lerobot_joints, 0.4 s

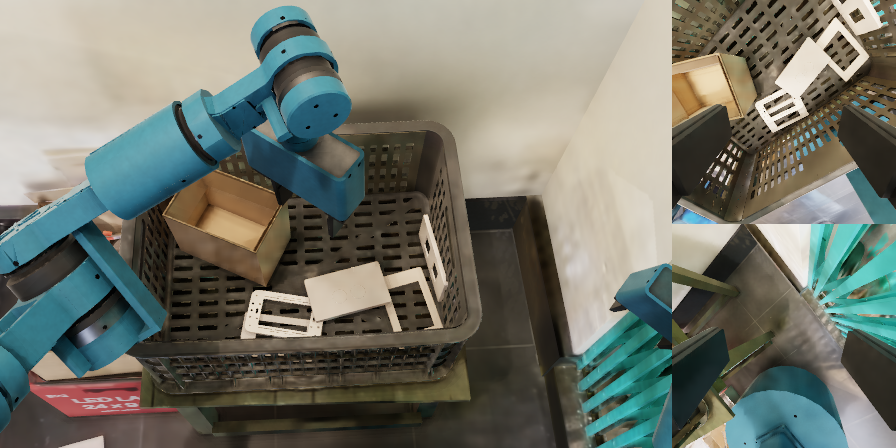R joints 122 -104 87 115 -16 -131 -142, 386 -416 645, 28 1 -96, -64 -75 -19, 72. L joints -152 -110 149 -68 -49 111 -33, 501 35 797, -2 -4 -100, -62 -78 5, 72. Camera 90 22 1542, 46 -2 -89, -5 -100 0
{"right_j1.pos": 121.8, "right_j2.pos": -103.6, "right_j3.pos": 87.4, "right_j4.pos": 114.9, "right_j5.pos": -16.1, "right_j6.pos": -130.5, "right_j7.pos": -142.4, "right_grip.pos": 100, "left_j1.pos": -152.1, "left_j2.pos": -110.3, "left_j3.pos": 149.2, "left_j4.pos": -67.9, "left_j5.pos": -48.9, "left_j6.pos": 110.7, "left_j7.pos": -33.4, "left_grip.pos": 100}

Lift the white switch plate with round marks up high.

{"right_j1.pos": 121.8, "right_j2.pos": -103.6, "right_j3.pos": 87.4, "right_j4.pos": 114.9, "right_j5.pos": -16.1, "right_j6.pos": -130.5, "right_j7.pos": -142.4, "right_grip.pos": 100, "left_j1.pos": -145.0, "left_j2.pos": -109.0, "left_j3.pos": 150.2, "left_j4.pos": -64.7, "left_j5.pos": -47.3, "left_j6.pos": 100.2, "left_j7.pos": -14.7, "left_grip.pos": 100}
